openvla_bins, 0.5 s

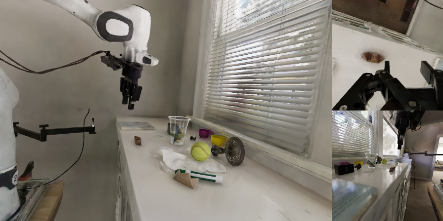R -150 -23 741, -18 93 33, -56 -38 74, 55. Camera 224, 9 -99 -11

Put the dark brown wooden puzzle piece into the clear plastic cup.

139 143 129 127 62 109 151
